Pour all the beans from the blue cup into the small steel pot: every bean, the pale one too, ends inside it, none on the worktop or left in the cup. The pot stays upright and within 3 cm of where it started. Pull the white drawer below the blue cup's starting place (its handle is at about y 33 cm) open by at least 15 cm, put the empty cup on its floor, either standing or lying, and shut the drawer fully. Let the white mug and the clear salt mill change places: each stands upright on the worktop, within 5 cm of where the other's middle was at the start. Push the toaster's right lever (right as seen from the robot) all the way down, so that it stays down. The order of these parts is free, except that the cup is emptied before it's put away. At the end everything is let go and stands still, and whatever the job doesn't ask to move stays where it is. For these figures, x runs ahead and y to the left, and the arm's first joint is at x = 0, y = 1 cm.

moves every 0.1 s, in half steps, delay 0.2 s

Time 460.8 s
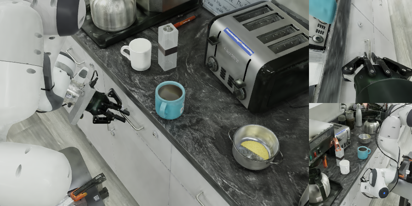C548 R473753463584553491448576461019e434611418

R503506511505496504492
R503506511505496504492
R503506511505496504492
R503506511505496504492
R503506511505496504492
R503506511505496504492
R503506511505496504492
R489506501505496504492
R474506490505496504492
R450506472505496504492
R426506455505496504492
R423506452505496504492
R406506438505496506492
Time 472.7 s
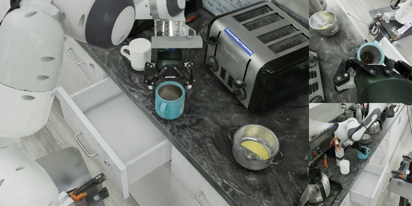C548 R507709441501578437400496494089e462592392

R507494485504494493460
R505496485502496494460
R501498484501498496460
R498502487499498498460
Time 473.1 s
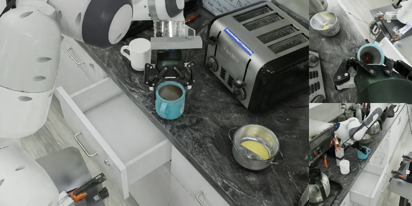C548 R508708440503579439400498492085e461590391

R498500493499500498460
hold
hold
R501500504
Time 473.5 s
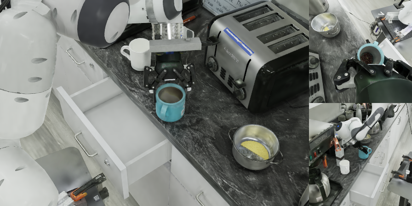C548 R508708438505579439400499491084e460588389

R501500504
R500484506
R500470506
R500456508
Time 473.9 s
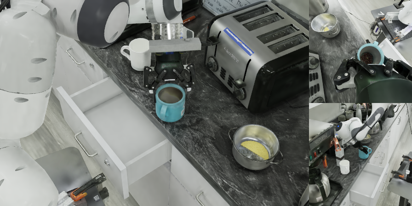C548 R508708438505579439400500491084e460588389

R500446508
R496454505
R494468505
R491482503496500505490
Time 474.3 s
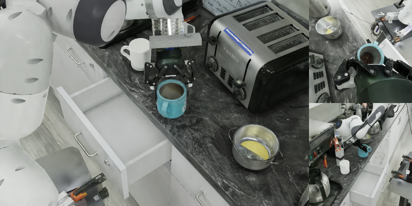C548 R509704438507580440400502492084e459587388

R491490503496500507490
R491494503496500507490
R491494503496500507490
R492494506498500506490
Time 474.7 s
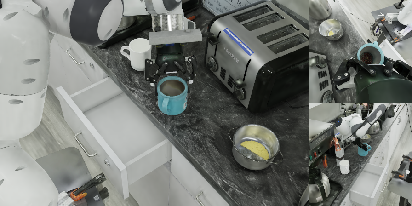C548 R509701438507580440400503492084e458586387

R494498507
R496502507
R496504505
R499506504
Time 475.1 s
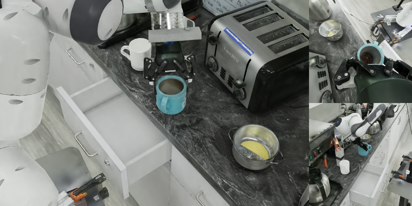C548 R508700438506579439400501491084e458586387

R499506502
R500504500
hold
hold
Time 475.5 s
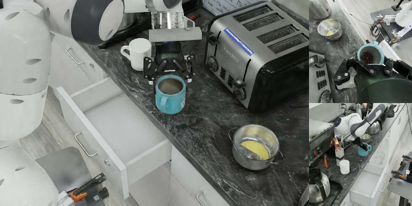C548 R508700439505579439400500492084e458586388

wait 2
R527494485503504489490
R554488472509506478490
R572484463513508470490
R587480453515508463490
R588476443516508459490
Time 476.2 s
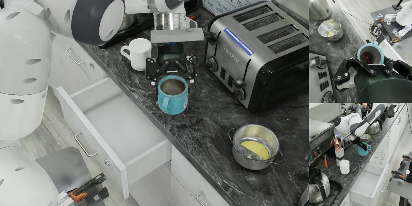C548 R511700438506580440400503494084e459586387

R578476442516508459490
R576476441517508457490
R574474441518508455490
R566476447516506459490
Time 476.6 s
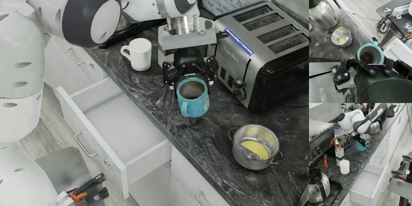C548 R524698433516582444402519500084e458583383

R566476447519506458490
R570476446520508456490
R559480451518506461490
R561480449518506460490
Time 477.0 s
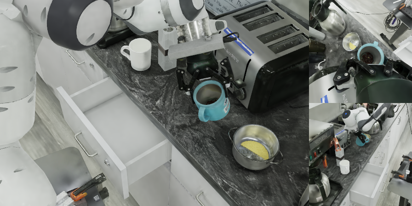C548 R536695427528581449407537507084e456580378

R565480451521506456490
R550484459517504463490
R552488457520506460490
R557490456521508456490
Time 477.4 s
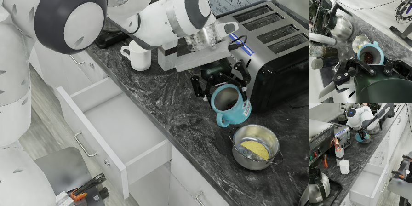C548 R548692420541578453416553515084e455578374

R541494466519504466490
R542500465519504464490
R548504464523506459490
R555506462524506453490
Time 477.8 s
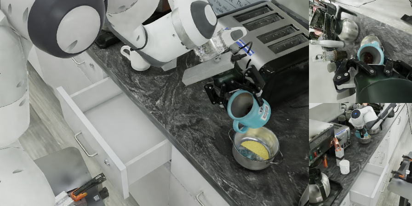C548 R557691415552572455428566523084e455577372

R556514460525508451490
R552518465527508452490
R547520474527508452490
R527522487522502469490
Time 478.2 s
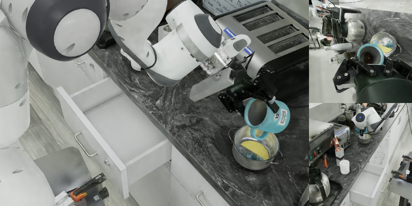C548 R568689409566561457448579533084e457577371

R515518492520502468490
R510512495521504465490
R500506494523506457490
R490506493523508452490
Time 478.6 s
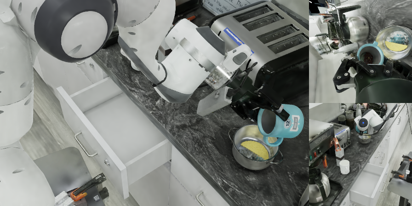C548 R575690405576551459467584544084e459579373

R481508494519506458490
R475510499517504465490
R475510499513502470490
R476508497512500474490
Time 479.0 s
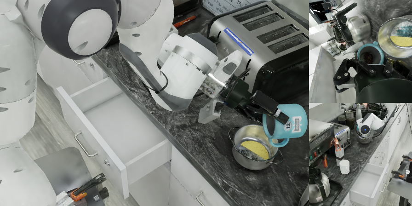C548 R576690404583537458490584553084e460580375

R478508496512500474490
R478508496511500476490
R478510496511500476490
R478510498511500476490
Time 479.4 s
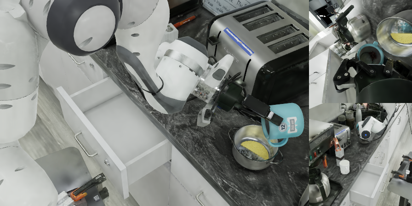C548 R574689404586528456504581559084e460582378

R477512499510500474490
R477512499510498474490
R479514502509498476490
R479514502509498476490
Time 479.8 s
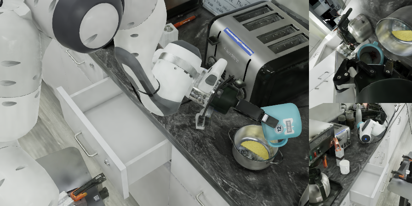C548 R573689403587519454517576562084e460583381

R479514502509498476490
R480514503511498476490
R482514505511498476490
R484514506511500476490
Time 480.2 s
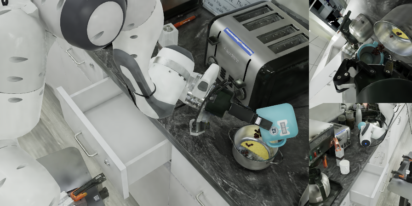C548 R570689402587509452529570565084e461586385

R488514505507498483490
R492516506505498491490
R494516505
R494514505
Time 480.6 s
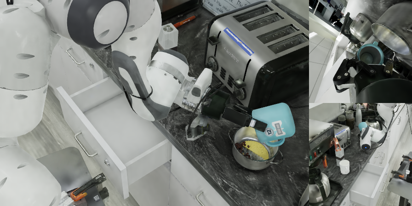C548 R569689402587502450537564568084e462588388

R493512502
R491512502
R491512502
R494510500
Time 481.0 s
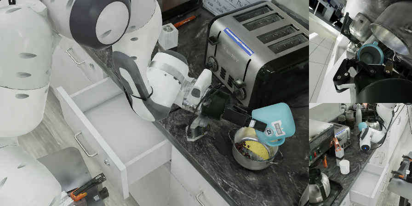C548 R569689403587501450538562568084e462589389

R494508498
R497504497
hold
hold
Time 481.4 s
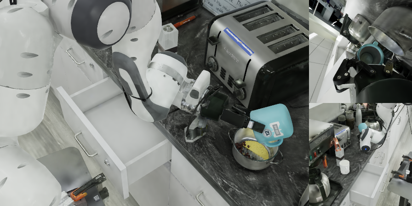C548 R568691403587501451538562568084e462590389

hold
R500496500
R500496500
R500496500
R500496500
R500496500
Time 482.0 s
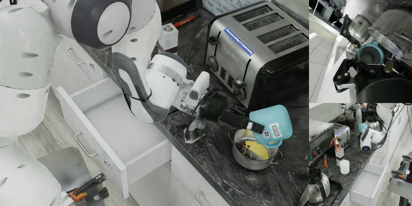C548 R568691403587501451537563568084e462590389

R500496500
hold
hold
hold
hold
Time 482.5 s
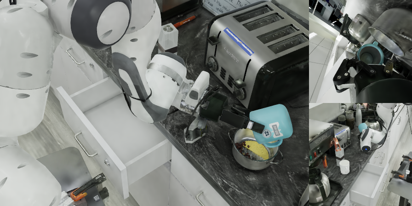C548 R568691403587501451537562569084e462589389

hold
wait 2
R483488509488492507490
R463474518475484513490
R444462527463478520490
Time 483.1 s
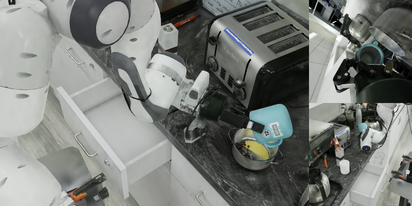C548 R568690403588501452537563569084e462589389

R433450530458474523490
R426446530455474524490
R427446528455474524490
R427450526455474524490
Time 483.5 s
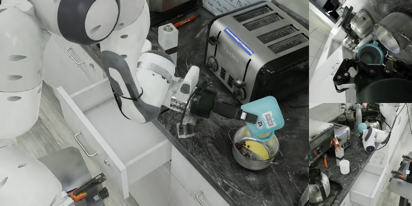C548 R562687407592501461524576561084e457584385

R427456526456474522490
R427462528454474522490
R427468528454474522490
R426474530454474522490
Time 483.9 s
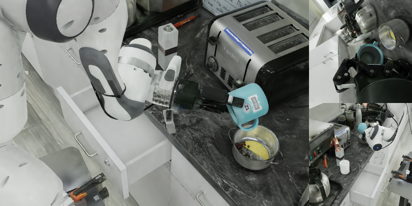C548 R551681412596505473508589545084e449577377

R426476530454474522490
R426482532454474522490
R428484533456472522490
R427492535456474520490
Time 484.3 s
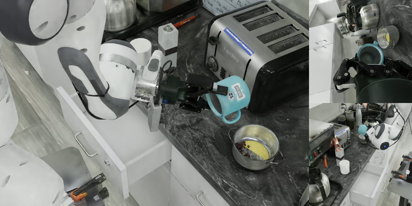C548 R541679416598512484492597524084e441572369

R426496532456474520490
R425502534456474520490
R423506533456476520490
R424510531456478522490
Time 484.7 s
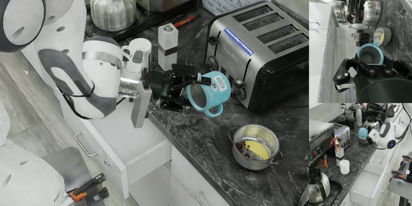C548 R530679422598520496480598500084e435569361

R424512531456478522490
R424514531456478522490
R426516532458478521490
R426518532458478521490
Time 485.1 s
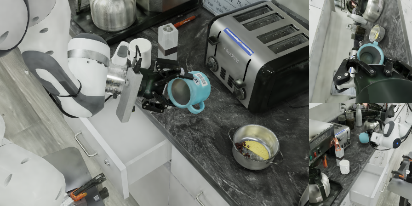C548 R519683427595531504471592474084e431568356

R427520535458478521490
R429524535458478523490
R429526535458478523490
R431528536458478523490
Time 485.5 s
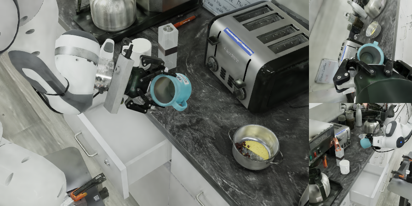C548 R507687431590542508467581451084e428568353

R432530540458478521490
R433532543458478521490
R434534547458478523490
R435540549458478523490
